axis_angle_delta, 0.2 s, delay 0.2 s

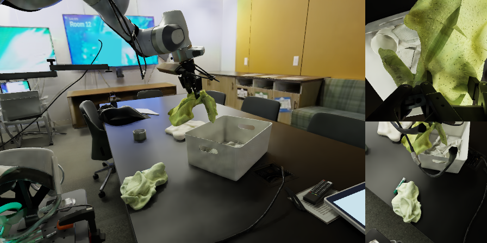R 684 367 343, 29 11 -95, -16 99 6, 47. Camera 269 -441 505, 38 88 -29, 91 -41 -5

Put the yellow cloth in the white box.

position: 6.7 -1.1 0.3; rotation: -0.09 -0.52 0.85 15.5; gripper: 1.0
